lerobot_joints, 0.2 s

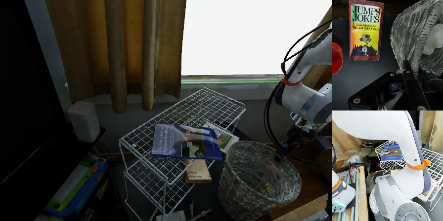R joints -8 28 -24 -145 53 150 -89, 303 -204 257, -3 27 -96, -12 95 28, 10. Camera 26 450 871, 73 -30 -61, -34 -94 5
{"j1.pos": -8.0, "j2.pos": 28.2, "j3.pos": -23.7, "j4.pos": -144.6, "j5.pos": 53.5, "j6.pos": 149.7, "j7.pos": -89.2, "grip.pos": 11}

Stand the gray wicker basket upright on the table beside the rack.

{"j1.pos": -8.3, "j2.pos": 29.0, "j3.pos": -23.2, "j4.pos": -143.8, "j5.pos": 54.2, "j6.pos": 149.8, "j7.pos": -89.6, "grip.pos": 6}
